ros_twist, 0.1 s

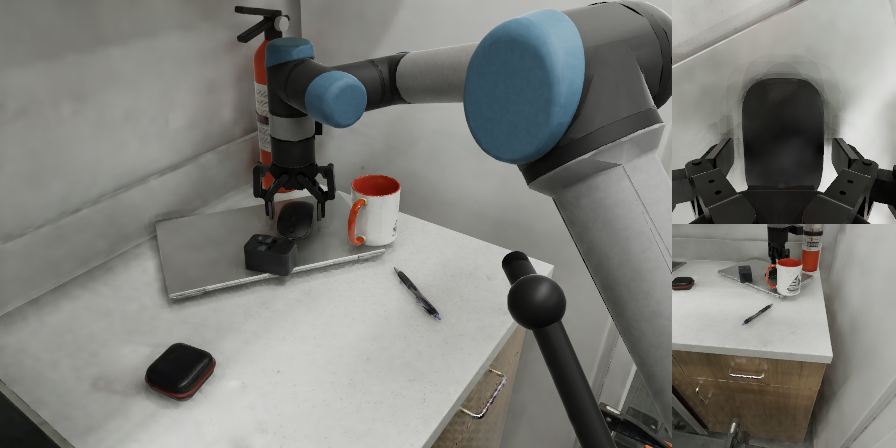R 778 -97 42, 0 0 -100, -81 -58 0, 78. Camera 165 543 549, 54 -67 -51, -78 -63 0

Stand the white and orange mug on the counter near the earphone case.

twist: {linear: {x: -0.050, y: -0.010, z: 0.208}, angular: {x: 0.00, y: 0.01, z: 0.13}}
gripper: {position: 0.078}
